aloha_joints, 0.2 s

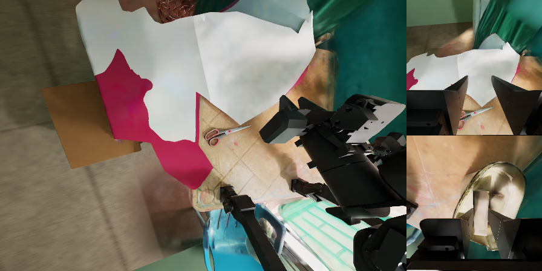R joints -35 81 69 -71 2 -80, 211 -355 145, 8 -9 -99, 70 -70 13, 22. L joints -1 69 75 -43 1 -1, 354 195 299, 79 -2 -61, -1 -100 2, 44. Camera 298 445 515, -7 -25 -97, 2 -97 25
[-0.010, 1.209, 1.306, -0.757, 0.011, -0.018, 0.51, -0.612, 1.419, 1.210, -1.236, 0.029, -1.397, 0.25]

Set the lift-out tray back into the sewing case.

[-0.010, 1.209, 1.306, -0.757, 0.011, -0.018, 0.52, -0.605, 1.414, 1.187, -1.213, 0.039, -1.386, 0.00]
